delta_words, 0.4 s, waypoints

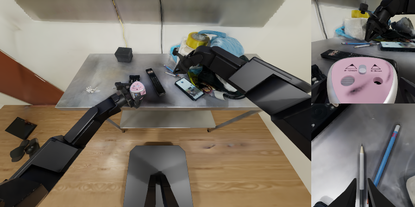R 129 388 466, -52 82 26, 44 0 90, 15. L -89 376 303, 76 4 65, 65 -1 -76, 98. Base. Camera 423, 0 87 50, 100 0 0

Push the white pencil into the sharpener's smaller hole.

R left 6 down 17 away 2 tipaway 0 close 1 L left 22 up 2 near 23 tipnear 1 open 1
